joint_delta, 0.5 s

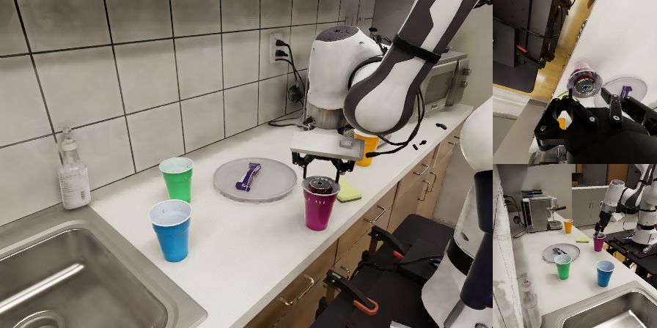R joints -17 -15 6 -169 -35 161 81, 349 -76 266, 12 -23 -97, 89 46 0, 70. Camera 5 545 654, 61 -65 -46, -73 -69 0

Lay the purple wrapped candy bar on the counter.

R520471488497531473473501
